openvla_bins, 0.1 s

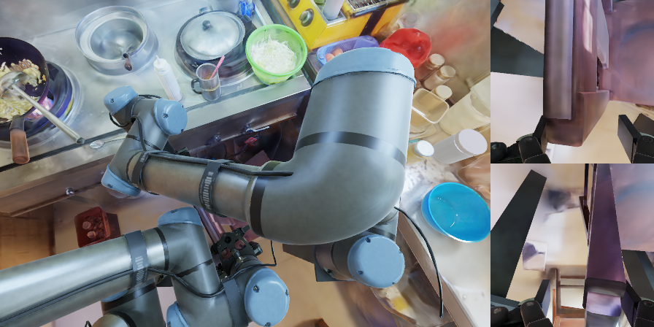R -218 51 706, 23 66 72, 85 -49 17, 65. L -40 276 632, -25 18 95, 83 -47 31, 65. Camera 765, 2 -32 -95

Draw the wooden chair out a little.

127 129 128 127 128 127 187 128 128 128 129 127 128 187
